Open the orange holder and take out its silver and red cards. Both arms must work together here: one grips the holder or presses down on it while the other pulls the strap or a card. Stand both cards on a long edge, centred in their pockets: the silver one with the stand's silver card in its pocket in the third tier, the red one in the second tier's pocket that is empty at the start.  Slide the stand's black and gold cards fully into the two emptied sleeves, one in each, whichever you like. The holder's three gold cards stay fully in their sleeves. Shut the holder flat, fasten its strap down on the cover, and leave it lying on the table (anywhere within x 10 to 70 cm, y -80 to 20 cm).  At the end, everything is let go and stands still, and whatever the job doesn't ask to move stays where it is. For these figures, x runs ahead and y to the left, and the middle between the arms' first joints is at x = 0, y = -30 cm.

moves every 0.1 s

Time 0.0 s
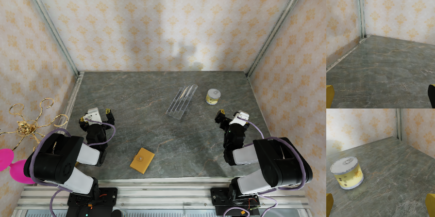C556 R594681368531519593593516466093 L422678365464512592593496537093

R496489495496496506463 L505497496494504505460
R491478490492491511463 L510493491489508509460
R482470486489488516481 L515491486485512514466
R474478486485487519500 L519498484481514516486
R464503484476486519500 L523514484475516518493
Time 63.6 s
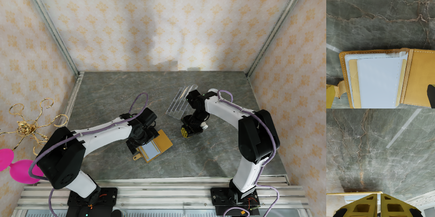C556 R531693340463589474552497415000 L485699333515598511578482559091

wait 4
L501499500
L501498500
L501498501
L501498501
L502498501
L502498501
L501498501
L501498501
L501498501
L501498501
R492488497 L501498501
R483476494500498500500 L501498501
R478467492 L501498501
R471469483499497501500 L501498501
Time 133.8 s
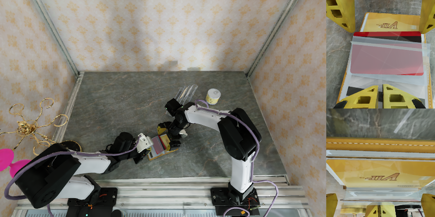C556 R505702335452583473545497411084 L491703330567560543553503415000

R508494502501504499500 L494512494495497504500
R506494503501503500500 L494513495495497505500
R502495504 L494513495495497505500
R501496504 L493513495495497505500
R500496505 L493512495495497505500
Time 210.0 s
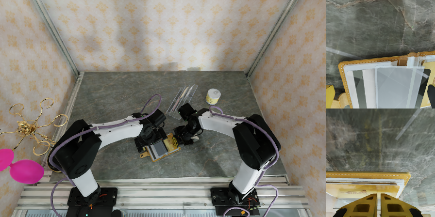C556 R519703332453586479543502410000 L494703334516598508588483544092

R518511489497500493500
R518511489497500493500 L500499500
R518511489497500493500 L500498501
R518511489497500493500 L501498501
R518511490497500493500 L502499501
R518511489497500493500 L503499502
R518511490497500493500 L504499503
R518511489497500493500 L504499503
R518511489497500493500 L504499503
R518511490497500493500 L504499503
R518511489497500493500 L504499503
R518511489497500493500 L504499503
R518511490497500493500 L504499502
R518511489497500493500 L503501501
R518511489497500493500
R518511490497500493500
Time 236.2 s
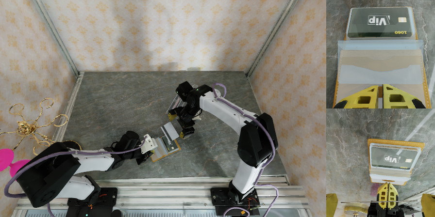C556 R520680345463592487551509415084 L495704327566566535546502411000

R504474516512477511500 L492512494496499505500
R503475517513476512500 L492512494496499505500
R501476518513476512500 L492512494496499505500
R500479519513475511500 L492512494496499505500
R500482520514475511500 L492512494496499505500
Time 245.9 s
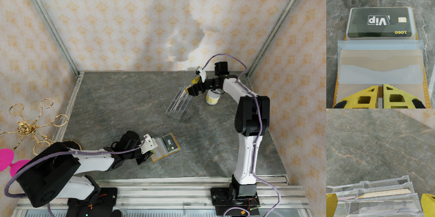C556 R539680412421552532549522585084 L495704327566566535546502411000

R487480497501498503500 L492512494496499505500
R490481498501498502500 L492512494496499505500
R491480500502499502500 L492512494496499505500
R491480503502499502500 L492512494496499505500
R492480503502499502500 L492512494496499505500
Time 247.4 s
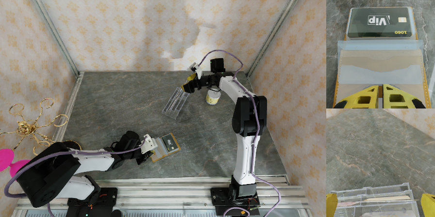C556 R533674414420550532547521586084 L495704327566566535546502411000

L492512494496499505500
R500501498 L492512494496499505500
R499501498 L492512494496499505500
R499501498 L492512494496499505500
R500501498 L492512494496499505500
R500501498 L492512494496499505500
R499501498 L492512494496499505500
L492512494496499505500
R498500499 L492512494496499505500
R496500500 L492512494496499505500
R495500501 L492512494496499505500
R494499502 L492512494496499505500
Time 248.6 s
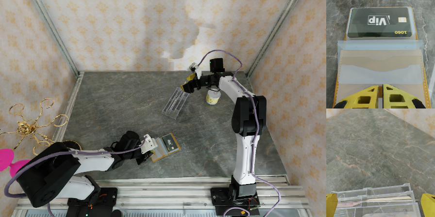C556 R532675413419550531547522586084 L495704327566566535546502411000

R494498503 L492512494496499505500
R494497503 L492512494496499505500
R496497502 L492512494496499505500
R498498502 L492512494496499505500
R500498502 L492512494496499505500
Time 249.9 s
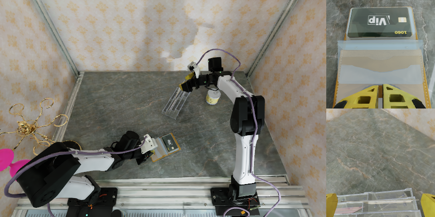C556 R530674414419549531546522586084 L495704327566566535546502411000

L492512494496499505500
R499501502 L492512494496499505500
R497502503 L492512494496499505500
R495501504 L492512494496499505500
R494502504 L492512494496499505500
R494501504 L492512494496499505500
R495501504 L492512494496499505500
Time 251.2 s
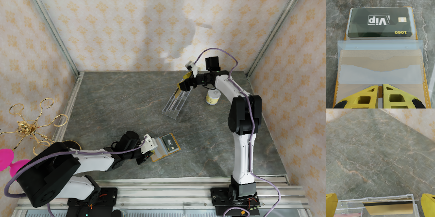C556 R527674416419549531546522586084 L495704327566566535546502411000

R501501501 L492512494496499505500
L492512494496499505500
L492512494497499505500
L492512494496499505500
L491512494496499505500
R501494498502500498500 L491512494496499505500
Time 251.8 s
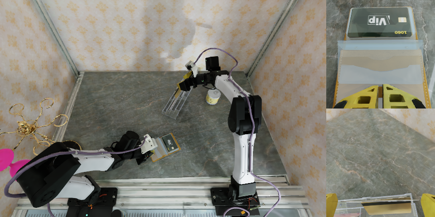C556 R528674416419550532547522586084 L495704327566566535546502411000

R503488496505499497500 L492512494496499505500
R507484493507499495500 L492512494496499505500
R511480489509498494500 L492512494496499505500
R514478487511498494500 L492512494496499505500
R516476486511498495500 L492512494496499505500
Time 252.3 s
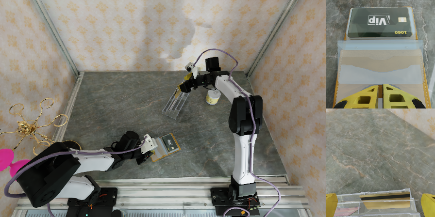C556 R529676415421553532547518586084 L495704327566566535546502411000

R515474487512498495500 L492512494496499505500
R513476492510498497500 L492512494496499505500
R514479493510499497500 L492512494496499505500
R516481493509499497500 L492512494496499505500
R517481492510499497500 L492512494496499505500
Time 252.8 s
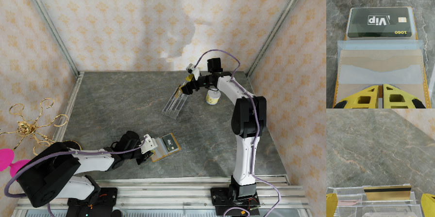C556 R531675412423554533545511588084 L495704327566566535546502411000

R517478493511499497500 L492512494496499505500
R515477494510499497500 L492512494496499505500
R511476497510500498500 L492512494496499505500
R509477497509500499500 L492512494496499505500
R508478497508500499500 L492512494496499505500
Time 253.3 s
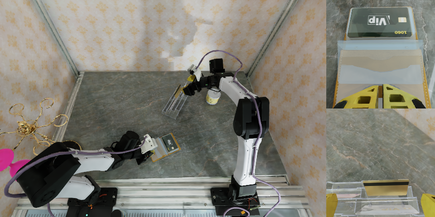C556 R533674410424555534545508589084 L495704327566566535546502411000

R508478498508500499500 L492512494496499505500
R508477499508500500500 L492512494497499505500
R507479499507500500500 L492512494496499505500
R504485500505500500500 L492512494496499505500
R501495500 L492512494496499505500
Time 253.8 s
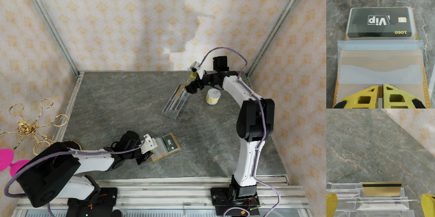C556 R535668410424553538546501589084 L495704327566566535546502411000

R499503500 L492512494496499505500
R499506499 L492512494496499505500
R499505499 L492512494496499505500
R499505500 L492512494496499505500
R499504500 L492512494496499505500
R499503500 L492512494496499505500
R499503500 L492512494496499505500
R499503500 L492512494496499505500
R499503500 L491512494496499505500
R499503500 L492512494496499505500
R499503500 L492512494496499505500
R499503500 L492512494496499505500
R499503500 L492512494496499505500
R499502500 L492512494496499505500
R500502500 L492512494497499505500
R500502500 L492512494496499505500
R500502500 L491512494496499505500
R500505501 L491512494496499505500
R501508501499502500500 L492512494496499505500
R502511502 L492512494496499505500
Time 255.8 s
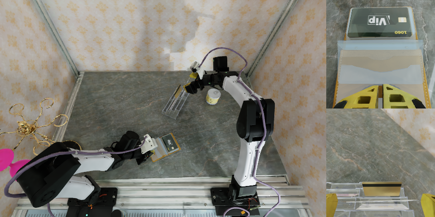C556 R535668410424553538545501589084 L495704327566566535546502411000

R503513502500503500500 L492512494496499505500
R502514504500503500500 L492512494496499505500
R501515504 L492512494496499505500
R500512505 L492512494496499505500
R501511505 L492512494496499505500
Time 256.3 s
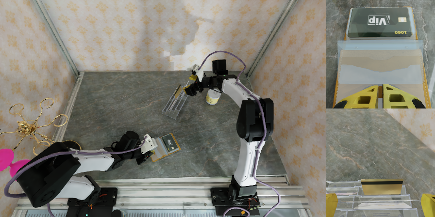C556 R535672410424552539546501589084 L495704327566566535546502411000

R501512504 L492512494496499505500
R501514504 L492512494496499505500
R500516504 L492512494496499505500
R500517504 L492512494496499505500
R501514504 L492512494496499505500
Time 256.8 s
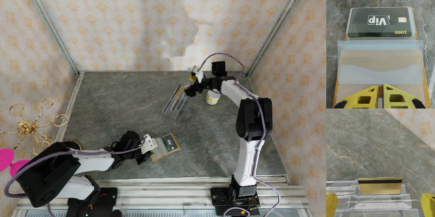C556 R535675411424552539547501588084 L495704327566566535546502411000

R501510502 L492512494496499505500
R501507502 L492512494496499505500
R501507502 L492512494496499505500
R501506502 L492512494496499505500
R501507502 L492512494496499505500
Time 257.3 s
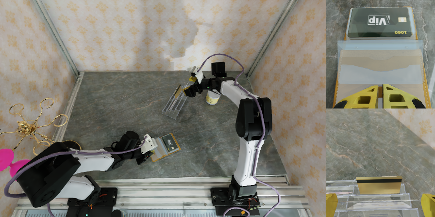C556 R536676411425552540547501588084 L495704327566566535546502411000

R500506501 L492512494496499505500
R500505501 L492512494496499505500
R500503500 L492512494496499505500
L492512494496499505500
L492512494496499505500
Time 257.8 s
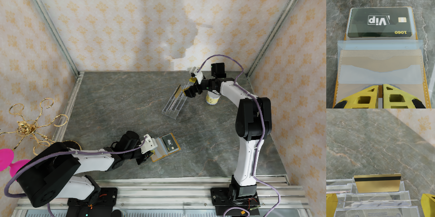C556 R536677412425553541548501587084 L495704327566566535546502411000

L492512494496499505500
R498502500 L492512494496499505500
R497505500 L492512494496499505500
R497508500 L492512494496499505500
R497510500 L492512494496499505500
R497510501 L492512494496499505500
R497508502 L492512494496499505500
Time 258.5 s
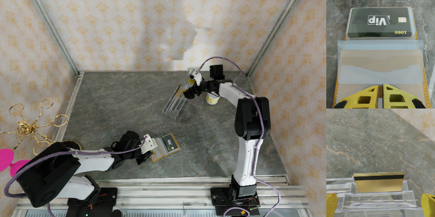C556 R535681411425553540548502588084 L495704327566566535546502411000

R498505502 L492512494496499505500
R498502501 L492512494496499505500
L492512494496499505500
L492512494496499505500
L492512494496499505500
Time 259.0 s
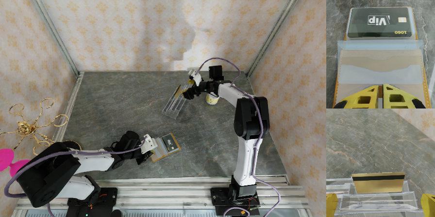C556 R534682412425553540548501588084 L495704327566566535546502411000

L492512494497499505500
L492512494496499505500
L491512494496499505500
R500500500500500500514 L492512494496499505500
R500500500500500500509 L492512494496499505500
R500500500500500500507 L492512494496499505500
L492512494497499505500
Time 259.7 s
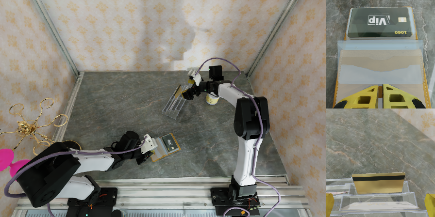C556 R534682412425553540548501588092 L495704327566566535546502411000

L492512494496499505500
L492512494496499505500
L491512494496499505500
L492512494496499505500
L492512494496499505500
L492512494496499505500
L492512494496499505500
L492512494496499505500
L492512494496499505500
L492512494496499505500
R501494499 L492512494497499505500
R501488497 L492512494497499505500
R500487492497500494460 L491512494496499505500
R500486487493499487460 L491512494496499505500
R499485481490499482460 L492512494496499505500
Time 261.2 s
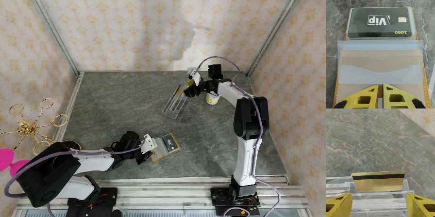C556 R534681411429558539549502587048 L495704327566566535546502411000

R499486477489498479461 L492512494496499505500
R501491474488498477471 L492512494496499505500
R505495473488498476490 L492512494496499505500
R508499479490499482500 L492512494496499505500
R509506479489499483500 L492512494496499505500
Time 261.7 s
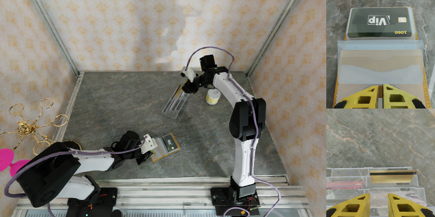C556 R531676405443576531547499588015 L495704327566566535546502411000

R509511480489499483500 L492512494496499505500
R507508482490498483500 L492512494496499505500
R505502485493498488500 L492512494496499505500
R506501486493498488500 L492512494496499505500
R508503487493498488500 L492512494496499505500
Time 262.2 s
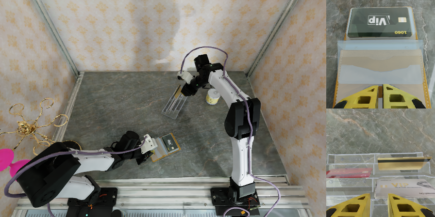C556 R532679401455586524547500588015 L495704327566566535546502411000

R507505488492498486500 L492512494496499505500
R506506486492498487500 L492512494496499505500
R506503486494498490500 L492512494496499505500
R507500487495498493500 L492512494496499505500
R508497491497498496500 L492512494496499505500
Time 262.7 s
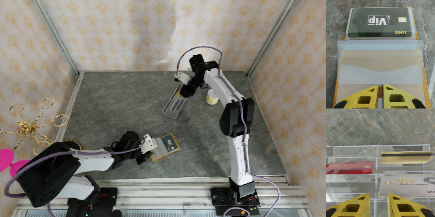C556 R532681399464591519547500589015 L495704327566566535546502411000

R507495494498498497500 L492512494496499505500
R506495495499498498500 L492512494496499505500
R505495496 L492512494496499505500
R505496496 L492512494496499505500
R504496497 L492512494496499505500
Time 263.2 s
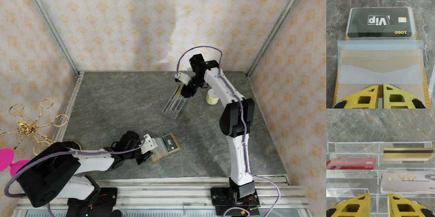C556 R532681398466592517545500589015 L495704327566566535546502411000

R502497498 L492512494496499505500
R501497499 L492512494496499505500
R500497501 L492512494496499505500
R500497501 L492512494496499505500
R499498501 L492512494496499505500
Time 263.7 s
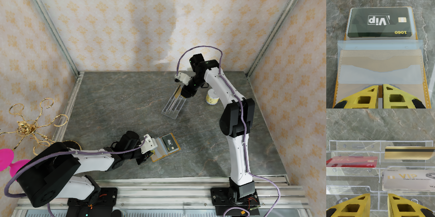C556 R533680398466592517544500590015 L495704327566566535546502411000

L492512494497499505500
L492512494497499505500
R501502500 L492512494496499505500
R503505499 L491512494496499505500
R503506498 L491512494496499505500
R502507498 L492512494496499505500
R501503501 L492512494496499505500
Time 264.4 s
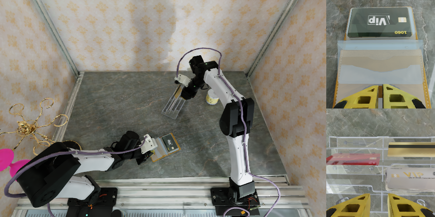C556 R533683397467593515544502590015 L495704327566566535546502411000

R501504502 L492512494496499505500
R501506502 L492512494496499505500
R501506502 L492512494496499505500
R501506502 L492512494496499505500
R501506502 L492512494496499505500
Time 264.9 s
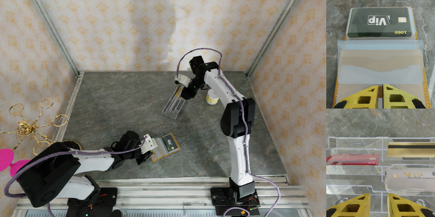C556 R533683397466593516544501590015 L495704327566566535546502411000

R501506502 L492512494496499505500
R501506502 L492512494496499505500
R501506501 L492512494496499505500
R501506501 L492512494496499505500
R501505501 L492512494496499505500
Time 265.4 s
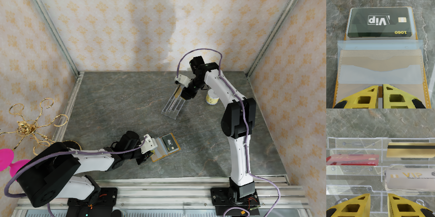C556 R533683397466592517544500590015 L495704327566566535546502411000

R501505501 L492512494496499505500
R501505500 L492512494496499505500
R501505500 L492512494496499505500
R501502500 L492512494496499505500
R501499500 L492512494496499505500
R503499499 L492512494496499505500
R505499499 L492512494497499505500
R505501498 L492512494496499505500
R503503498 L492512494496499505500
